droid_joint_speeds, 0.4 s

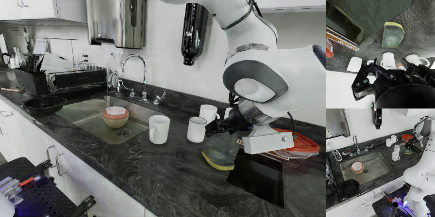R joints -57 30 11 -101 40 119 -123, 534 -370 229, 41 49 -77, -77 64 -1, 85. Camera 14 -457 493, 80 48 -36, 54 -84 8

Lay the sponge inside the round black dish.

[0.29, -0.05, -0.18, -0.11, -0.43, 0.33, 0.41, 0.00]
